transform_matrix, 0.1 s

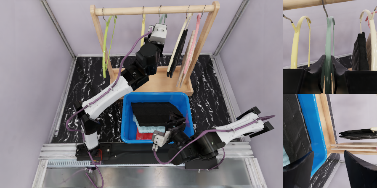R 88 -99 291, 79 52 -32, 46 -17 87, 59. L 393 -44 481, 97 -21 11, -20 -98 -6, 12. Camera -165 22 957, 50 0 -87, -1 -100 -1
right matrix: -0.400 0.459 0.793 0.088 0.837 -0.170 0.521 -0.099 0.374 0.872 -0.316 0.291; gripper: 0.059
left matrix: -0.122 -0.203 0.972 0.393 -0.036 -0.977 -0.209 -0.044 0.992 -0.060 0.112 0.481; gripper: 0.012

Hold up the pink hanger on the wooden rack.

right matrix: -0.322 0.437 0.840 0.110 0.821 -0.312 0.477 -0.099 0.471 0.843 -0.259 0.317; gripper: 0.054
left matrix: -0.124 -0.202 0.971 0.392 -0.038 -0.977 -0.208 -0.043 0.992 -0.063 0.113 0.483; gripper: 0.000
